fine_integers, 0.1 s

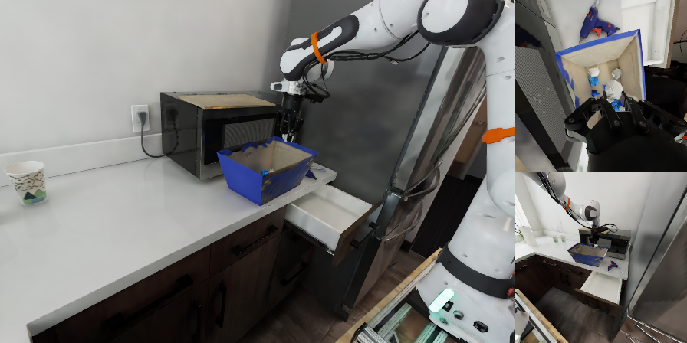R 659 -19 211, 1 0 -100, -100 3 -1, 35. Camera -27 661 496, 70 -57 -43, -58 -80 13
65887,-1853,21138,-21776,22552,-194,3544

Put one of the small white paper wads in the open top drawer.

66720,-10250,21632,-20553,23091,-209,6
